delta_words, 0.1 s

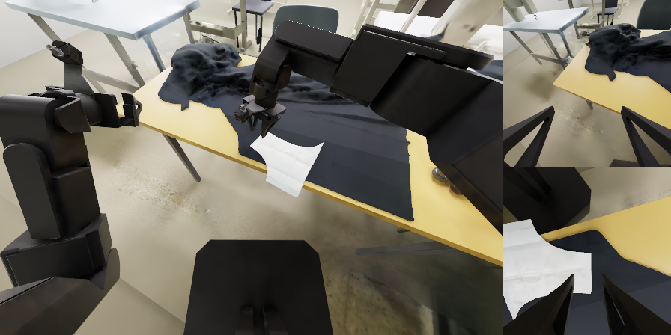R 20 364 337, -16 97 -19, -76 1 65, 41. L -333 259 329, -11 53 84, 99 16 3, 99. Base. Camera 413, 0 87 50, 100 0 0

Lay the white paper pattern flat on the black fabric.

R left 2 down 7 tipnear 1 tipleft 1 close 1 L right 0 tipaway 0 B500500500
